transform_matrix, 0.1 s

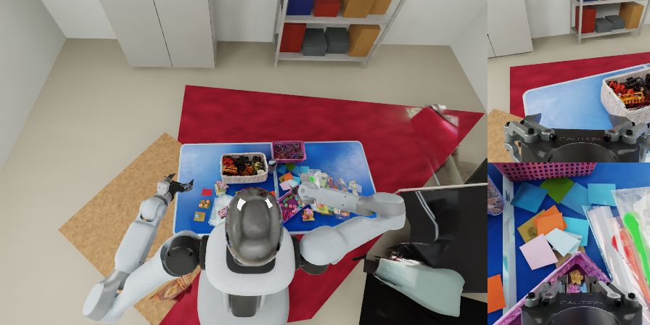R 417 -304 40, 34 -5 -94, -9 -100 2, 27. L 417 316 242, 77 -24 -59, -30 -95 -1, 101. Camera -117 35 1432, 46 -2 -89, 0 -100 2
right matrix: 0.936 -0.088 0.340 0.417 -0.074 -0.996 -0.054 -0.304 0.344 0.025 -0.939 0.040; gripper: 0.027
left matrix: 0.560 -0.300 0.772 0.417 -0.182 -0.954 -0.239 0.316 0.808 -0.007 -0.589 0.242; gripper: 0.101

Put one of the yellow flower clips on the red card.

right matrix: 0.937 -0.085 0.339 0.417 -0.071 -0.996 -0.053 -0.304 0.342 0.026 -0.939 0.034
